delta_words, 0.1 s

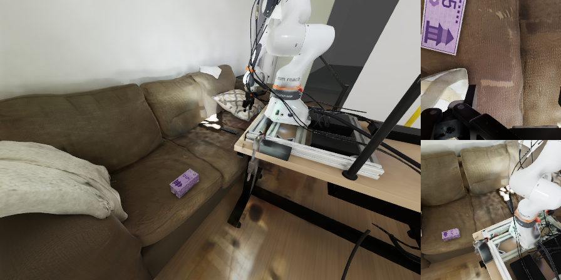R 322 483 1178, -1 100 -7, -69 -6 -72, 88. Camera 779, 0 56 83, 100 0 0

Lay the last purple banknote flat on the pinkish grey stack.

R right 74 down 22 away 20 tipnear 1 cw 8 tipleft 1 open 1
